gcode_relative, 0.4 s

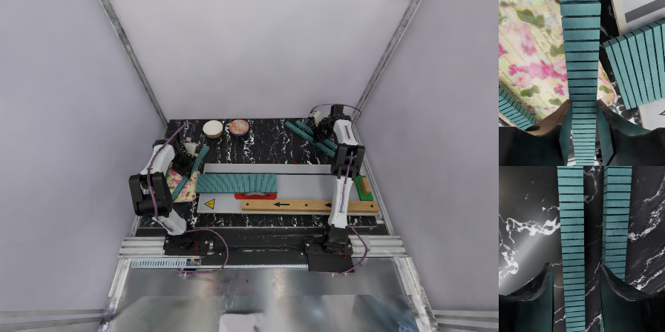R 579 -336 52, 47 34 -81, 71 -70 11, 47. L 294 340 107, 23 -12 -97, -36 -93 3, 26. Camera -219 7 979, 54 3 -84, 3 -100 -2

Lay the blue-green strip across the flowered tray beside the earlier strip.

T1 G91 G1 X-0.1 Y0.0 Z-0.3 A0.0 B0.0 C0.0 S47.5
T2 G91 G1 X33.0 Y59.6 Z-17.6 A0.2 B-1.2 C17.6 S11.7
